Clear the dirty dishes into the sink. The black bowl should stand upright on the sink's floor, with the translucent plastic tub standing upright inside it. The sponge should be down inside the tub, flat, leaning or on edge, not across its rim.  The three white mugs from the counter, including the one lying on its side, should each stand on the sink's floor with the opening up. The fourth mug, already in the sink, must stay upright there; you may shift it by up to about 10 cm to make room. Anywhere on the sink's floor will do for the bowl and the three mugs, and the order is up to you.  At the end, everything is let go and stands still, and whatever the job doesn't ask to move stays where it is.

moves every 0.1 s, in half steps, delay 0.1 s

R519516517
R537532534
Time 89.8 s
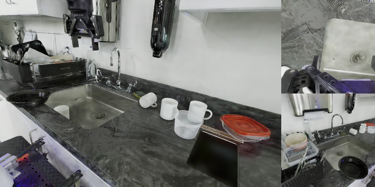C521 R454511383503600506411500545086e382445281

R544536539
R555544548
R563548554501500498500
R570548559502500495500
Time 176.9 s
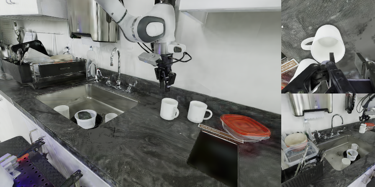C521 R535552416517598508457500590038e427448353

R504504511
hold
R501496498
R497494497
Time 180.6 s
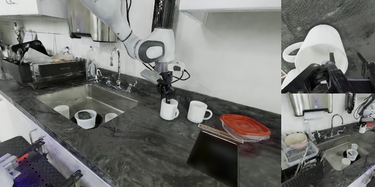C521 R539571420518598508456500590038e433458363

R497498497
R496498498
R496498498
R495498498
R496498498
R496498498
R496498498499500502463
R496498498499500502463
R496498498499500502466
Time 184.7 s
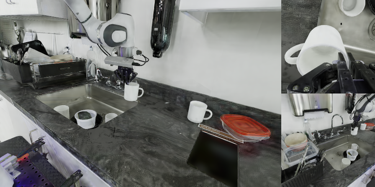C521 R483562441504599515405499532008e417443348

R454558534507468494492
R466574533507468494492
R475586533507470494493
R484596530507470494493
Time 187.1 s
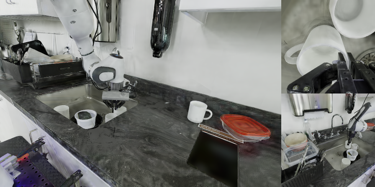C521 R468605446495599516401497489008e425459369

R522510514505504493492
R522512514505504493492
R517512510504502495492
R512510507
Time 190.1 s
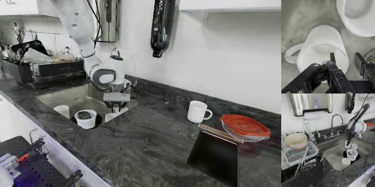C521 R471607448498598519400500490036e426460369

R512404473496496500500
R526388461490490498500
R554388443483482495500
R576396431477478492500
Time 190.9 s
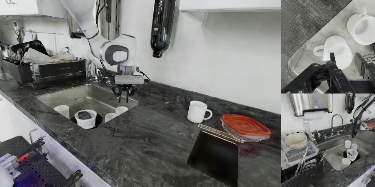C521 R484581435496600508403499476036e424449356

R572476471483482490500
R579474469481478489500
R591470464479476488500
R580474472483480490500
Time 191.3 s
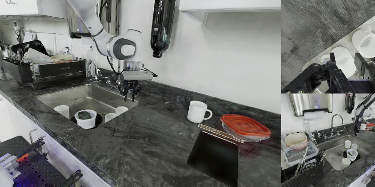C521 R492577429498600501406499466036e425448354

R585476472482480487500
R589478472480478487500
R600478468478474486500
R587486477482480487500
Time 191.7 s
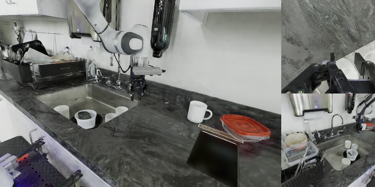C521 R502572423502600494410499457036e427448353

R593488478480478485500
R596488475479478484500
R607486471477474483500
R592490480480480485500
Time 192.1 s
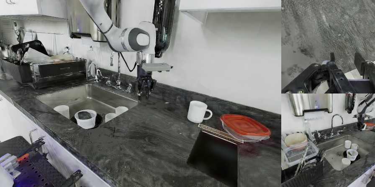C521 R512568418507599488415499447036e429449353

R596488481481480483500
R600486481479478482500
R610482479478474481500
R594486485481480483500
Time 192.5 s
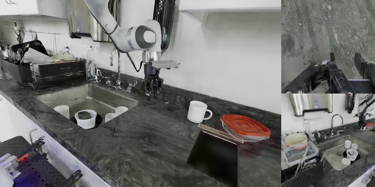C521 R523565413513597482421500438036e431451354

R598486486483480484500
R602484488482480481500
R613480487480478480500
R597484493484482482500
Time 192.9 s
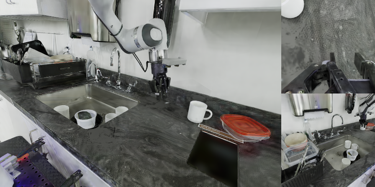C521 R534562409520595478428500431036e434452355

R600484496486482483500
R606484499484482482500
R612482499485480480500
R601486503487484481500
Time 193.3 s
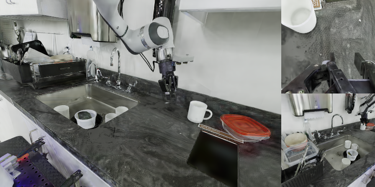C521 R545559406527593476434499425036e437455356

R592488506488486482500
R584490509490488483500
R576492512491488485500
R571494512493488486500
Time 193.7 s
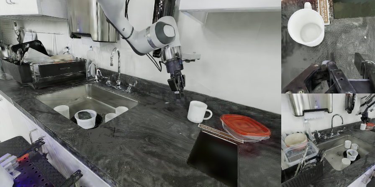C521 R554556404531591474438499421036e440457357

R564496513493490486500
R559498515495492487500
R554498515495492487500
R552498516495492487500
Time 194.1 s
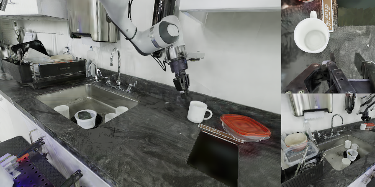C521 R559555403533590474441498420036e442459358

R552498516495492487500
R550500516495494487500
R543502517495494487500
R538504517495494487500
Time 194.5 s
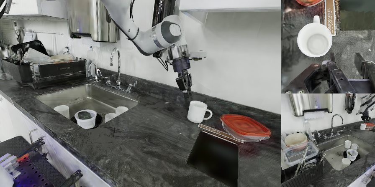C521 R562554402535590474442498419036e443460358

R533504519497496488500
R531504518497496488500
R531504518497496488500
R529504517497496488500
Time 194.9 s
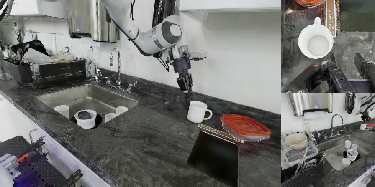C521 R563554403536590474443499418036e443460358

R524504515498498490500
R517504512499500493500
R510502507
R503498503
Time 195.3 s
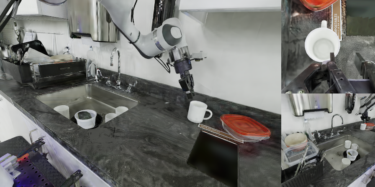C521 R566555404540588473445500417036e444462360

R497496501
R496496500
R495498498
R495498498
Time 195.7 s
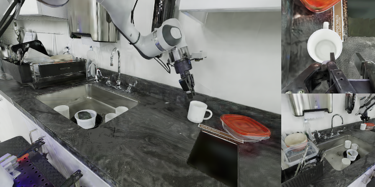C521 R567554405541587473444501417036e445463360

R495498496
R495500496
R495500498
R495500498
R495500498
R507524490
R518544484
R521546483
R529554484
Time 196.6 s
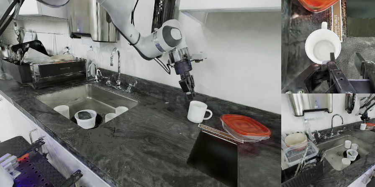C521 R567556404540587472443500418036e445463360

R529554489
R527550492
R526542496
R522536499
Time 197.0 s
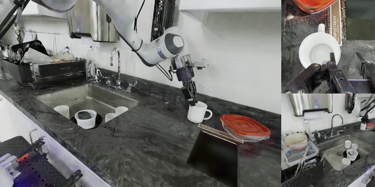C521 R570563401540587472443499418036e447466361

R521530503
R520528504
R520526504
R522528505
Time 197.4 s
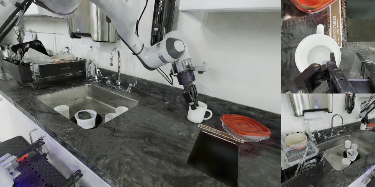C521 R571566399540587471443499418036e449467361

R522528505
R521524507
R517518510
R515514511
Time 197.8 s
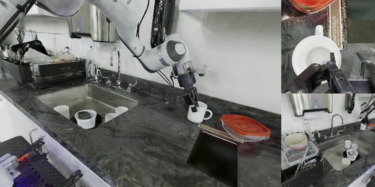C521 R572569398540587471443499418036e450469362

R514510513
R514510513
R514510513
R511510509
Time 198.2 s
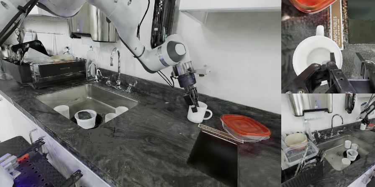C521 R573569399541587472443500418036e450469362

R508508506
R505506504
R500502504
hold
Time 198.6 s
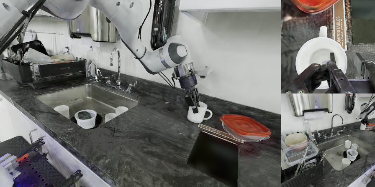C521 R574570399541587473443501418036e452471362

hold
hold
R497498497
R497498497
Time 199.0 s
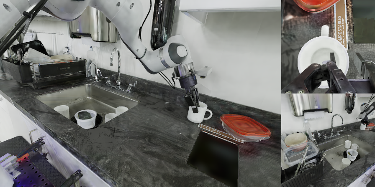C521 R574570400540587473444501417036e452471362

R497498497
R497498497
R497498497
R497498497
R497498497499500502464
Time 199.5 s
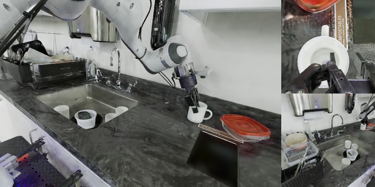C521 R574570400540588473444501417036e452471362

R497498497499500502464
R497498497497500501468
R497498497498502499476
R497498497498502499485
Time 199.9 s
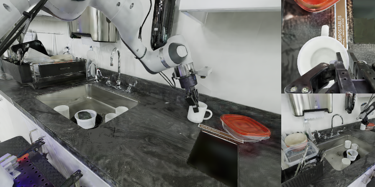C521 R574570400540588474444501417012e452471362

R496498498498502499492
R496498498498502499492
R496498498498502499492
R496498498
R496498498
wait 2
R486472507
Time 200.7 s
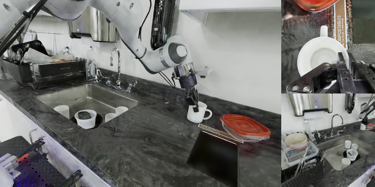C521 R574570400540588473444500417009e451471362

R474444515
R450422528501496498491
R432404535503494499491
R415416534503492499491
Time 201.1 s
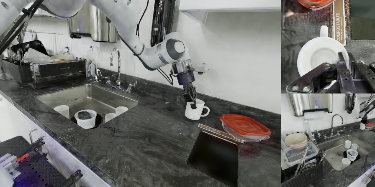C521 R570566403539588472444499417009e449468362

R405434528503492499491
R401452522502490496491
R423468512502492496491
R423478512502492496491
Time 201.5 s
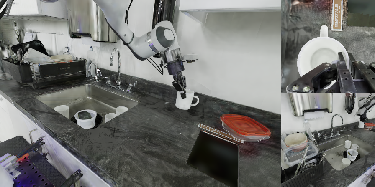C521 R557557409540588473448498415009e441460360

R422480514503490497491
R415480519504488495491
R430480519506490496491
R426482524507488494491
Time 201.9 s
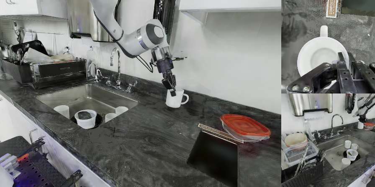C521 R545556411540588473451496413009e434454358

R425484526509486495491
R417486529509484495491
R431486526509486495491
R429484528509486495491
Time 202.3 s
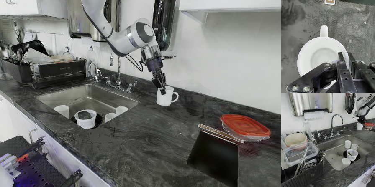C521 R534556413541588475455495411009e429450355

R425484530509486495491
R417484533509484495491
R432484529509486495491
R430484530511486496491
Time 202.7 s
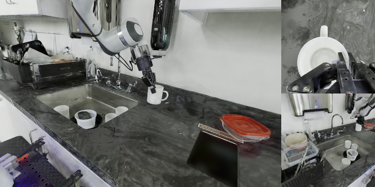C521 R522557417542587477460495409009e424446352

R427484531511486496491
R419484534511484496491
R433484532511486496491
R431484533511486496491
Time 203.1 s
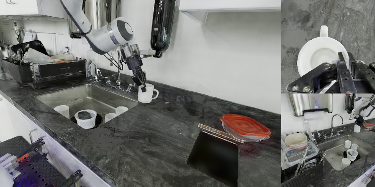C521 R510557420543588479465495406009e420444348

R428484534511486496491
R421486535510484493491
R435484533509486495491
R431484533511486496491
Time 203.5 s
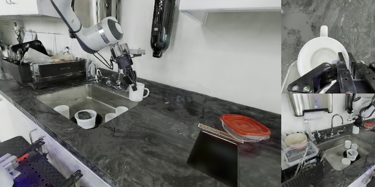C521 R498558423545588482470495405009e417442346

R428484534511486496491
R421484535511484496491
R435484533511486496491
R432486535510486498491
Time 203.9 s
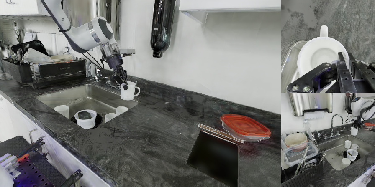C521 R487559426546588485476496403009e414440344

R430488539510486498491
R422490542510486498491
R437490538509488495491
R437492544509488495491
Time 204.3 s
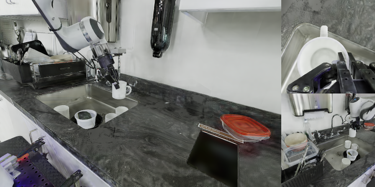C521 R475560430546588488482496402009e412440342

R436496546508486497491
R428498554508486497491
R444498547508488497491
R445504554508490497491
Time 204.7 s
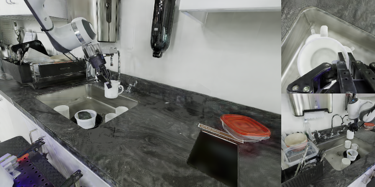C521 R464561434547588491488497401009e410440343

R446512562508490497491
R442520571508488497491
R454518569508490497491
R455522581508490497491
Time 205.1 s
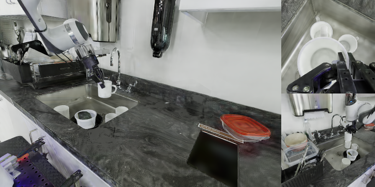C521 R454563438547588494492497400009e408440345

R456526590508490497491
R454532600507488499491
R462528590507490499491
R463534593507492499491
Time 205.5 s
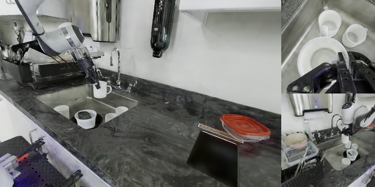C521 R446568445548588495497497400009e406443351

R465538598507492499491
R460542605509492500491
R469534594509492500491
R467540595509494500491
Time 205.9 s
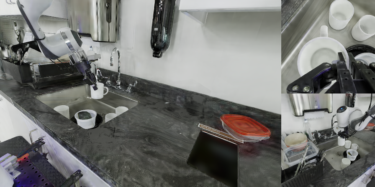C521 R440573454548588497500496400009e405447358

R466546597509496500491
R464552602509496500491
R468544591507498499491
R470554587507498499491
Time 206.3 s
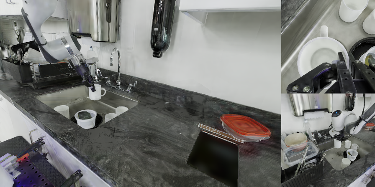C521 R434580462548588498502497400009e404453366

R472562584507500499491
R472568584507500499491
R478574574505500498491
R488574562505500498491
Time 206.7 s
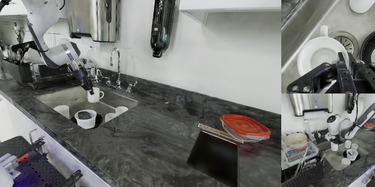C521 R430588469548588499502497400009e403460374

R495566550507500499491
R500556544507498499491
R501540542509498500491
R502530540509498500491
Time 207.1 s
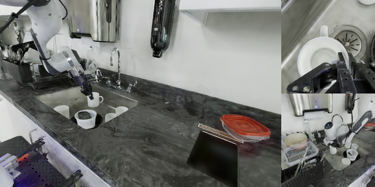C521 R428598471549587497502496400009e402467380

R501524538508498501491
R502522536508498501491
R500522535510498502491
R501524533510498502491
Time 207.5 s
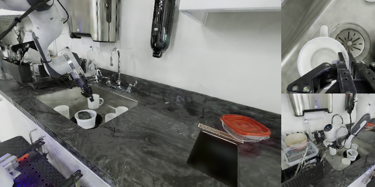C521 R428602472549587497502496400009e402470382

R501524533511498500491
R503520532509498500491
R503514532509498500491
R503508532508498501491
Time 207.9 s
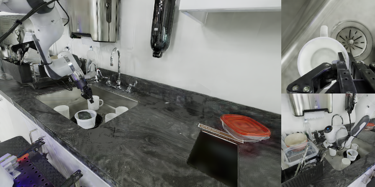C521 R428605472549587497502496400009e402471383

R503504532508498501491
R503504532508498501491
R504504530508498501491
R504504526508498501491
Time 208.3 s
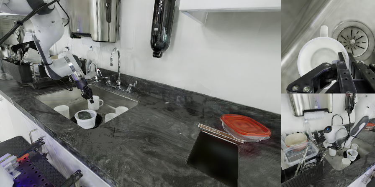C521 R428605473549587498502497400009e402472383

R503504517
R502504510
hold
hold
